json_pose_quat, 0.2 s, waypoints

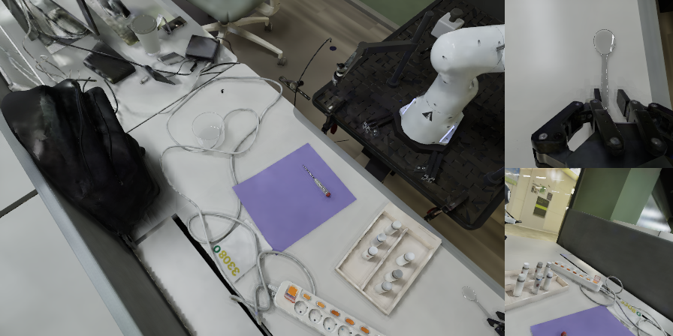R 327 494 17, -7 -35 -93, -99 16 1, 30. Camera 835 95 983, -29 -35 -89, -75 66 -1
{"arm": {"position": [0.327, 0.494, 0.017], "rotation": [0.143, 0.636, -0.750, 0.114], "gripper": 0.030}}

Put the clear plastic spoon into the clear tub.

{"arm": {"position": [0.330, 0.491, 0.010], "rotation": [0.131, 0.643, -0.746, 0.115]}}
